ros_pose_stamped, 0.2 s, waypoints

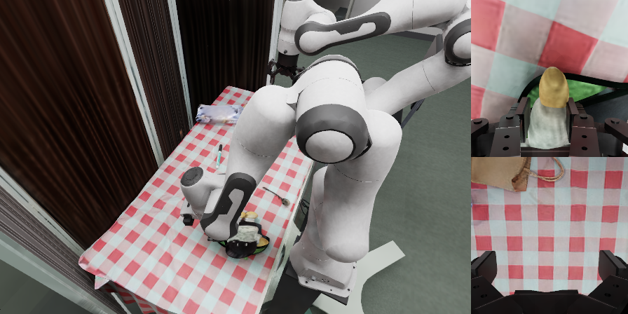R 333 -249 308, 2 0 -100, -100 0 -2, 85. L 315 322 38, -19 -7 -98, 31 -95 0, 29. Camera 66 684 934, 31 -59 -75, -89 -46 0
right_pose: {position: {x: 0.3332, y: -0.2487, z: 0.3080}, orientation: {x: -0.708, y: 0.707, z: -0.007, w: 0.005}}
right_gripper: {position: 0.0849}
left_pose: {position: {x: 0.3150, y: 0.3221, z: 0.0378}, orientation: {x: 0.982, y: 0.158, z: -0.101, w: 0.018}}
left_gripper: {position: 0.0288}

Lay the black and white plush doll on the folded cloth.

right_pose: {position: {x: 0.3291, y: -0.2390, z: 0.3018}, orientation: {x: -0.721, y: 0.693, z: -0.008, w: 0.006}}
right_gripper: {position: 0.0450}
left_pose: {position: {x: 0.3131, y: 0.3221, z: 0.0390}, orientation: {x: 0.983, y: 0.155, z: -0.101, w: 0.017}}
left_gripper: {position: 0.0478}
